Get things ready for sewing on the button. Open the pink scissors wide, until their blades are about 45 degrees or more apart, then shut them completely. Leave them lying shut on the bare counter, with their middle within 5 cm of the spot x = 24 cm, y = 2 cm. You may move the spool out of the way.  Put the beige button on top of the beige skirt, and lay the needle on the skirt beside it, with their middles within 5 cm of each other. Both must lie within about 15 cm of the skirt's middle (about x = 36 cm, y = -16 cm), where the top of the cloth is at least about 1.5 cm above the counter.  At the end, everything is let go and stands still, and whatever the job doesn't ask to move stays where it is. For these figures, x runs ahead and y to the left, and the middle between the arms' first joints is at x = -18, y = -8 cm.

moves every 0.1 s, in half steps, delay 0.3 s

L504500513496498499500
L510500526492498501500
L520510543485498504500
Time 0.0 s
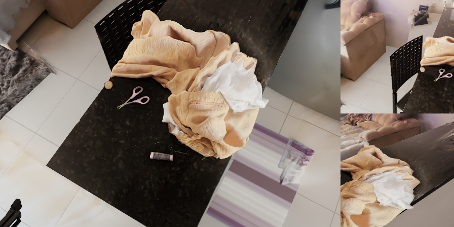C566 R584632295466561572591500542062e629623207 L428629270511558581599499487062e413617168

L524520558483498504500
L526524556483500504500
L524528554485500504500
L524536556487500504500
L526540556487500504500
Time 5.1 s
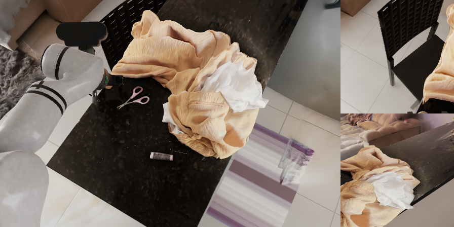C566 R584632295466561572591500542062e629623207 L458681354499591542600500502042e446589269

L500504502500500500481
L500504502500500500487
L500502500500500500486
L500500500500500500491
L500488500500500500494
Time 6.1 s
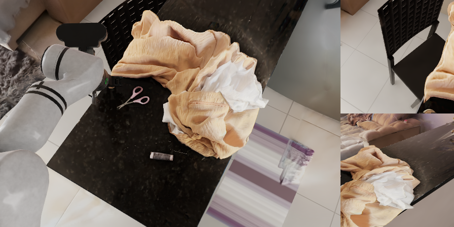C566 R584632295466561572591500542062e629623207 L458679354499591541600500502010e446589269

L509484497
L502492498
hold
hold
hold
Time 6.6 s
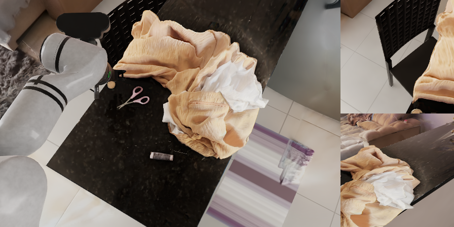C566 R584632295466561572591500542062e629623207 L461673353499591542600500502010e447585267

hold
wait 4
L497526504500502500500
L493552507500504500500
L491556503498506500514
L491544503498506500514
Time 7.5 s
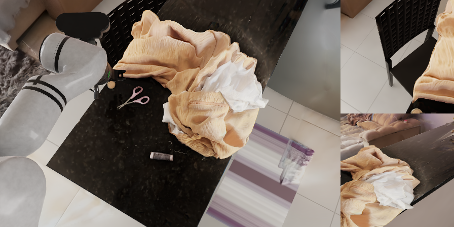C566 R584632295466561572591500542062e629623207 L461673354500590543600500502010e447586267

L497526504500502500520
L500516500500500500512
L502512498498500500507
L500514498
L500510500500500500490
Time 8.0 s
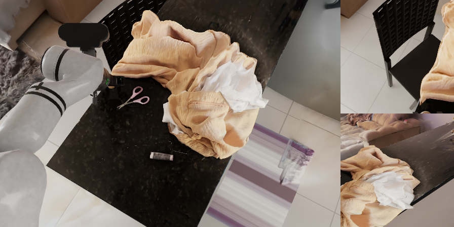C566 R584632295466561572591500542062e629623207 L459682355501590543600500499034e445590269

L500508500500502500490
L500506500500502500482
L498506500500500500487
L498502500500500500490
L500498498498500500490
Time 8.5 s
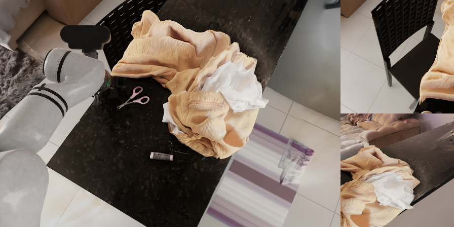C566 R584632295466561572591500542062e629623207 L459683355501590543600500498021e445590269

L500480498498500500490
L502462500
L512452498
L521450493
L519468493
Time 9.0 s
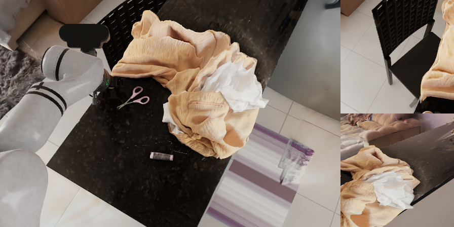C566 R584632295466561572591500542062e629623207 L459680354501591542600500498021e446589269

L512486498
L504498499
hold
hold
hold
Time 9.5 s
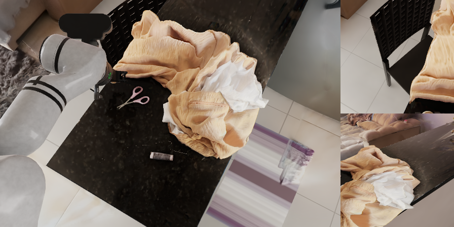C566 R584632295466561572591500542062e629623207 L462673353501591542600500498021e447586267

L515496494498502500490
L526492488498506500490
L548486479496510499490
L561484471494512499490
L560482475496510499490
L559488472496510501490
L563488469494510501490
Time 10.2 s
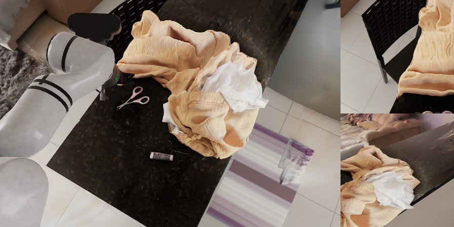C566 R584632295466561572591500542062e629623207 L470670349503592540600499493021e449584266

L570488466494510499490
L548492479496508499490
L546496479496508499490
L557498472496508501490
L572496468496512499490
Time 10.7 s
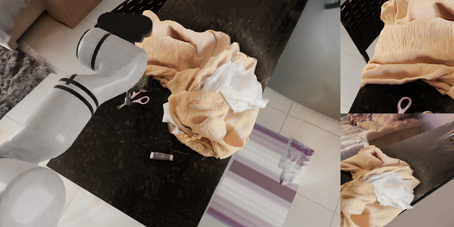C566 R584632295466561572591500542062e629623207 L485667342507593535599498485021e456581265

L548498477496510499490
L542502478496508501490
L555504474496508501490
L570506468496510499490
L546504479496508499490
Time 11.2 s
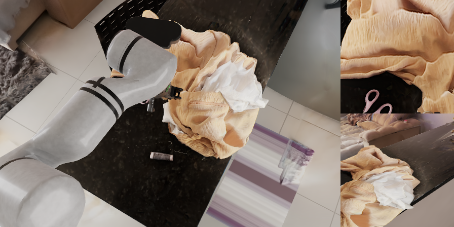C566 R584632295466561572591500542062e629623207 L497666337509594532598498479021e461580265

L537506481496506501490
L537506481498506502490
L541508480496508499490
L531506484496506499490
L524506487498504500490
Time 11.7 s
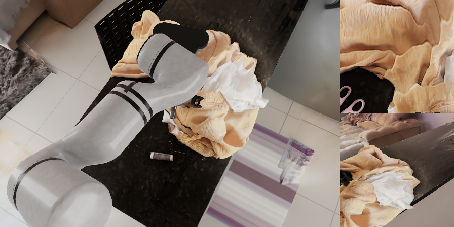C566 R584632295466561572591500542062e629623207 L509667331511595528596497473021e467581265

L517504492
L513504494498504500490
L513506494
L513508494498504500490
L513508492
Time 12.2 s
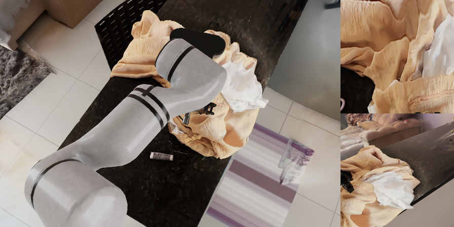C566 R584632295466561572591500542062e629623207 L515668328512596526595496469021e471582265

L509504495
L505506497
L502510498
L502508498500502500514
L500506498500502500511
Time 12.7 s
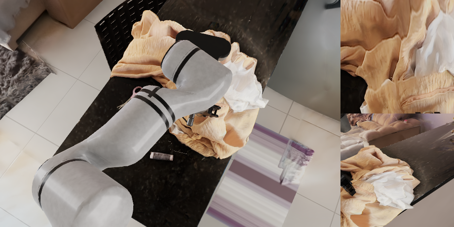C566 R584632295466561572591500542062e629623207 L517669327513596525595496468021e472583265

L498504500498500502507
hold
hold
L500504498
hold
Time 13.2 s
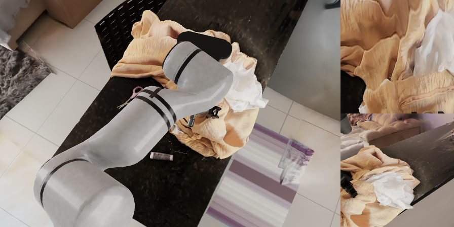C566 R584632295466561572591500542062e629623207 L517670327512596525595496467031e472583265

hold
hold
L500494500
L500488500
L493476503502504498500
L489466504505510497500
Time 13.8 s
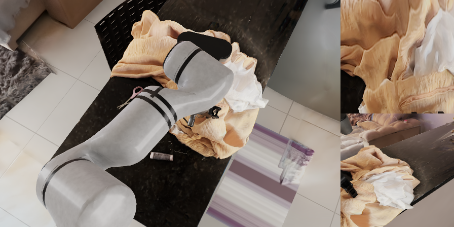C566 R584632295466561572591500542062e629623207 L517670327512596524594496467031e472583265

L461470514509520495500
L438480523511528494500
L449490519507516495500
L451494519505512495500
L443496518507522495500
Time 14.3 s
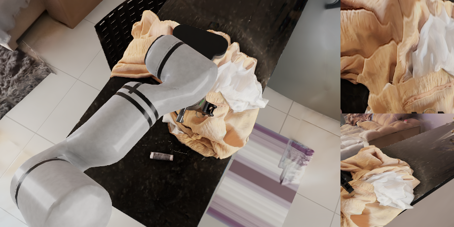C566 R584632295466561572591500542062e629623207 L511665328519595526588496452031e464581264

L423498525509518495500
L427502525509518495500
L428508523507520495500
L426512523507520495500
L426520523507516495500
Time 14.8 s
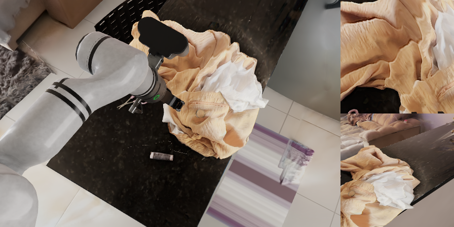C566 R584632295466561572591500542062e629623207 L497664333527592528577496436031e447582264

L434526520505514495500
L445524516503514494500
L455520514503510496500
L475516506
L481514503502506498500
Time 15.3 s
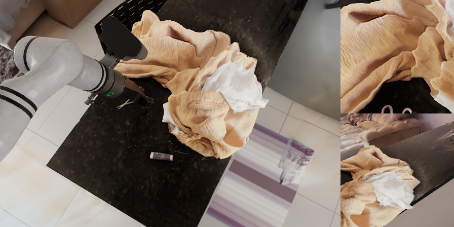C566 R584632295466561572591500542062e629623207 L481669338536589527563498422031e435589265

L483512506505512497500
L479514505502508498500
L483510504500506498500
L490508502500506498500
L487508504500504498500
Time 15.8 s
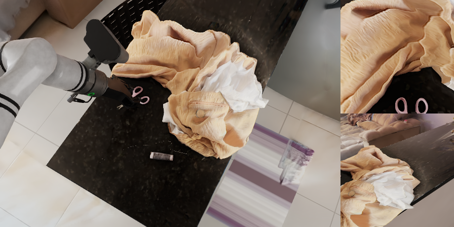C566 R584632295466561572591500542062e629623207 L475672340540588527556500417031e431594266

L490508502500506498500
L491506503
L494506501500502500500
L496504501
L498502502
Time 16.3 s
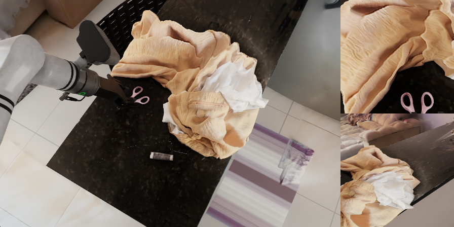C566 R584632295466561572591500542062e629623207 L473674341543587526552500415031e431598267

hold
hold
hold
L509508505
L520516513
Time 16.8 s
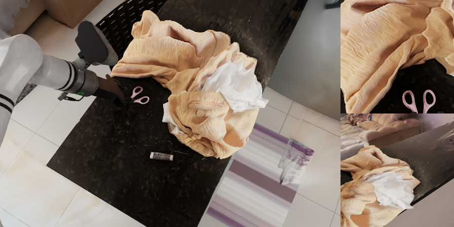C566 R584632295466561572591500542062e629623207 L472675341543587525551500414031e432600268

L528520516
L530520519
L526520516502498500500
L521518511
L513512508
L507512507
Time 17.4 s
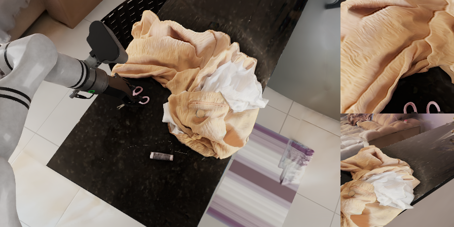C566 R584632295466561572591500542062e629623207 L479679345543586526552500415031e436603271

L507512505
L506512503
L501512504
L497512504
L498512502
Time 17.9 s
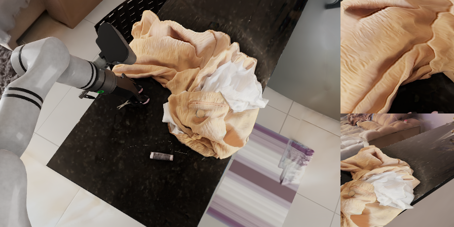C566 R584632295466561572591500542062e629623207 L481681346543586526552500415031e438604272

L496510499
L496506499
L496506497
L496506497
L496506497
